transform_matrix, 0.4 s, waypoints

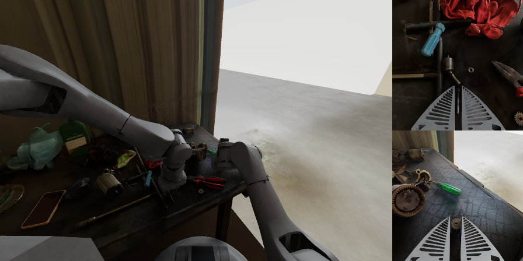R 413 -103 35, 70 -7 -71, -10 -100 1, 22. L 246 140 18, 30 16 -94, 48 -88 0, 11. Base. Camera -240 26 584, 89 0 -47, 0 -100 0
right matrix: 0.706 -0.099 0.701 0.413 -0.066 -0.995 -0.074 -0.103 0.705 0.006 -0.709 0.035; gripper: 0.022
left matrix: 0.825 0.480 0.298 0.246 0.451 -0.877 0.164 0.140 0.340 -0.001 -0.940 0.018; gripper: 0.011
base: 0.000 0.000 0.000

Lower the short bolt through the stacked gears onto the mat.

right matrix: 0.706 -0.100 0.701 0.419 -0.067 -0.995 -0.074 -0.108 0.705 0.005 -0.709 0.031; gripper: 0.019
left matrix: 0.825 0.482 0.297 0.246 0.451 -0.876 0.168 0.143 0.341 -0.004 -0.940 0.035; gripper: 0.007
